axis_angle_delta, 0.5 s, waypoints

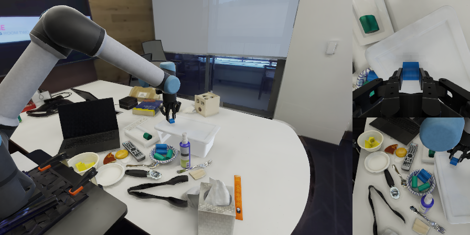R 726 -118 169, 0 -1 -100, 89 -46 0, 27. Camera -47 -660 653, 74 49 -46, 53 -85 -4

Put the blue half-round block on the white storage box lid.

position: 0.0 0.0 -0.6; rotation: -0.11 -0.79 -0.61 0.1; gripper: 0.0
